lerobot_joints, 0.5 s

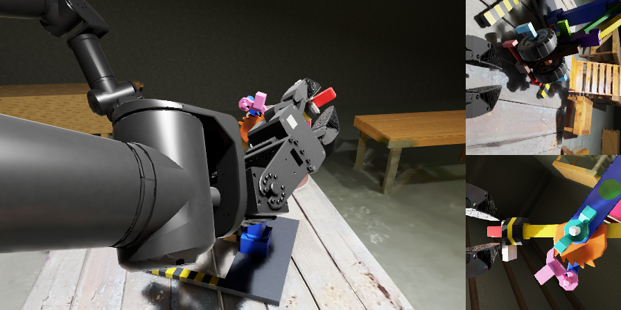R joints 93 -128 -68 -88 38 11 -38, 645 -113 329, 64 75 18, -54 27 80, 33. L joints 97 113 45 -104 51 -25 -15, 349 118 51, 23 -86 -46, -97 -25 -1, 23. Camera 424 -588 467, 16 90 -41, 99 -17 0
{"right_j1.pos": 92.7, "right_j2.pos": -128.2, "right_j3.pos": -68.5, "right_j4.pos": -87.6, "right_j5.pos": 37.6, "right_j6.pos": 11.3, "right_j7.pos": -37.7, "right_grip.pos": 36, "left_j1.pos": 97.5, "left_j2.pos": 112.9, "left_j3.pos": 44.7, "left_j4.pos": -103.9, "left_j5.pos": 51.2, "left_j6.pos": -24.9, "left_j7.pos": -14.7, "left_grip.pos": 25}

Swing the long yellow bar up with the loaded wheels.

{"right_j1.pos": 92.7, "right_j2.pos": -129.1, "right_j3.pos": -68.7, "right_j4.pos": -86.8, "right_j5.pos": 37.1, "right_j6.pos": 11.3, "right_j7.pos": -37.4, "right_grip.pos": 36, "left_j1.pos": 97.5, "left_j2.pos": 112.9, "left_j3.pos": 44.7, "left_j4.pos": -103.9, "left_j5.pos": 51.2, "left_j6.pos": -24.9, "left_j7.pos": -14.7, "left_grip.pos": 25}
